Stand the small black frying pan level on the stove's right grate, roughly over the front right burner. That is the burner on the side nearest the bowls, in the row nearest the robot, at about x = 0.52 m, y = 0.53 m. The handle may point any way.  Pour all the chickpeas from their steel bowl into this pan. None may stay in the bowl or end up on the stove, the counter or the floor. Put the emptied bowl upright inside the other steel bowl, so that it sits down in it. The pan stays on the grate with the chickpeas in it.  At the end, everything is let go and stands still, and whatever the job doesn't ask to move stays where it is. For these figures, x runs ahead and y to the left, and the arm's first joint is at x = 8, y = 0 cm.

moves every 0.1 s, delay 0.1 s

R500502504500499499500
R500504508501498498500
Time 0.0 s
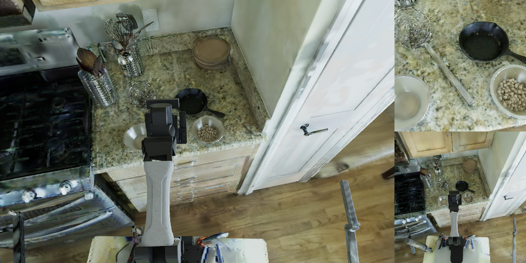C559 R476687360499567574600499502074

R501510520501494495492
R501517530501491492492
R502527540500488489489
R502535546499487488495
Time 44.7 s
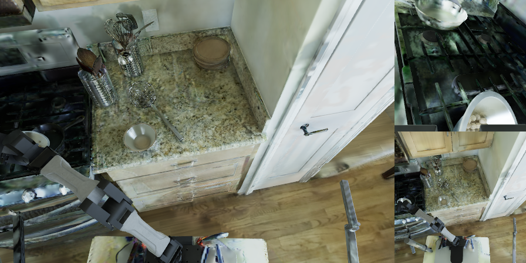C559 R338706352413539529518471594005

R486486493485494513495
R492482499482495516495
R497484502481495516495
R503484509480496516495
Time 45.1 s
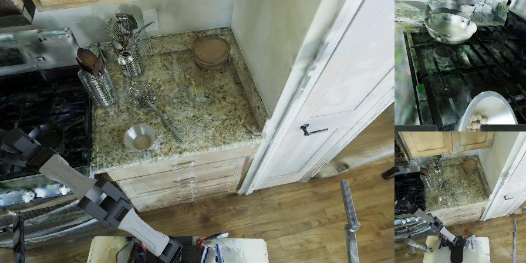C559 R334704350408533521517486598005

R506484512480497516495
R507483511480497516495
R507481508480496516495
R506480506481495517495
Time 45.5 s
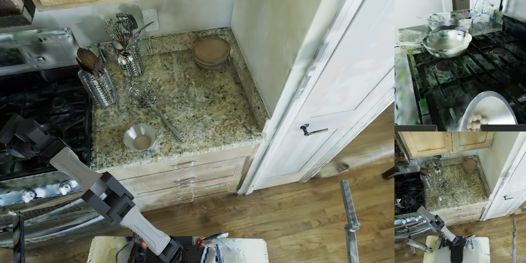C559 R337702356405524517520507598005

R507479506481495517495
R508480508481495517495
R509481509481495516495
R511483512480495517495
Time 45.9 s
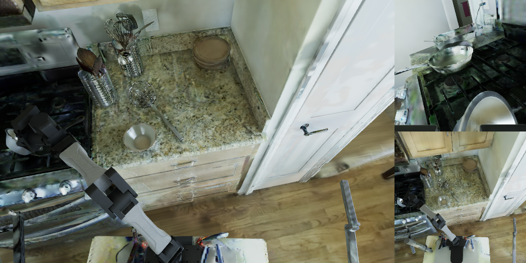C559 R339698359402513514517527595005

R512488513479496517495
R509494508483496513495
R508498507484495511495
R507499505484495510495
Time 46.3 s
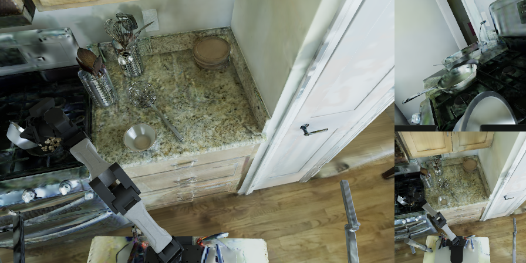C559 R343694365401500513512544589005

R508500505485495509495
R508502505487496507495
R508503506488496506495
R508503506489497506495
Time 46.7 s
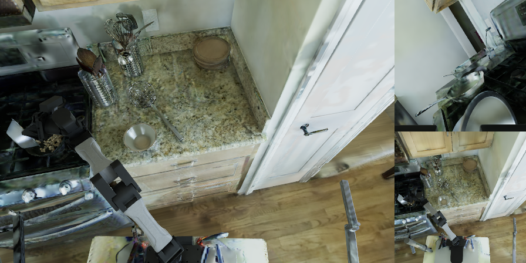C559 R344693367401492512506555583005

R507504505488497506495
R508506506488497505495
R506507505490497504495
R505507503493497502495
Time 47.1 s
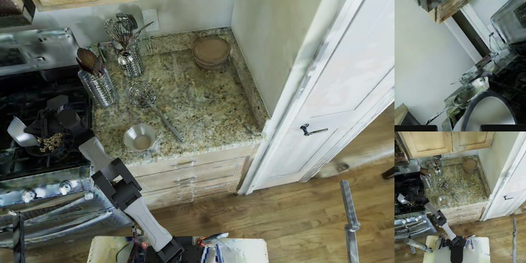C559 R346692369402486513501562579005

R504507501495497500495
R503507499496497499495
R503507499497497499495
R503507500497498499495
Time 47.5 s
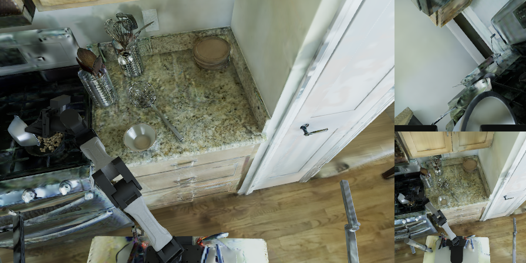C559 R346692369402484512499564577005

R502508501497498499495
R502508502497499499495
R501506501
R500502500
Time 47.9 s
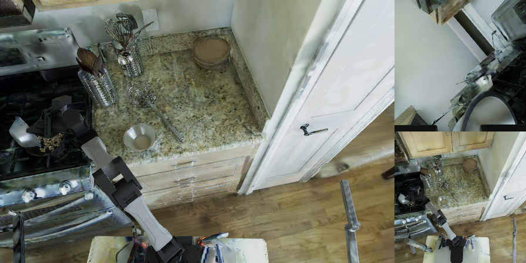C559 R347694370402485511498566575005

hold
R499497499
R499497499
R499497500
R499497500
R500497500
R499497500
R499498500
R500498500
R499496498502501499495
R498495496504501497495
R494492490508502493495
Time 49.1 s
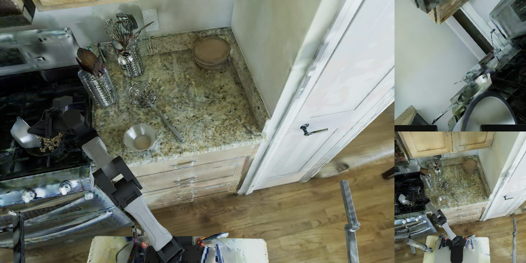C559 R347695370402486511499566575005

R492488485512502489495
R488481477517502486495
R486469472522503486495
R489461471526503486495
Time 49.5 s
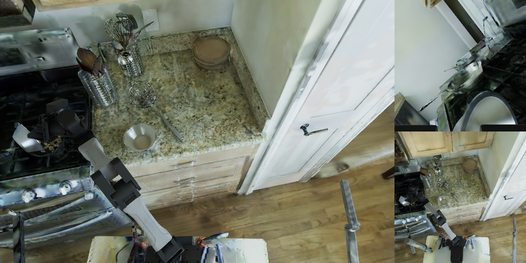C559 R343700367401497510506561579005

R493463474527504486495
R506469482527506484495
R519475490527508483495
R536480498525510482495
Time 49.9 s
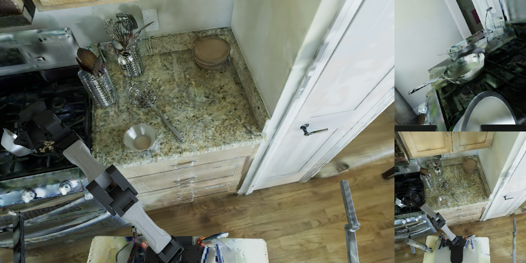C559 R339696358401509509512542590005

R548481502523512482495
R545484502519510486495
R548490503517510485495
R551497507516511485495
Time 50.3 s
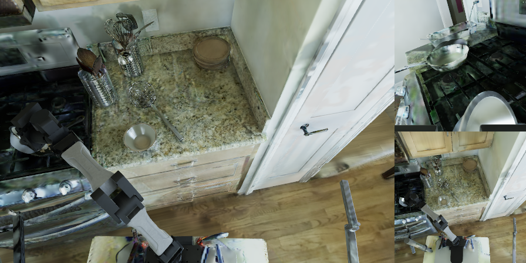C559 R347692357404520519523522595005

R550502508514511485495
R553501509514511484495
R555496509516511484495
R551493506515510486495
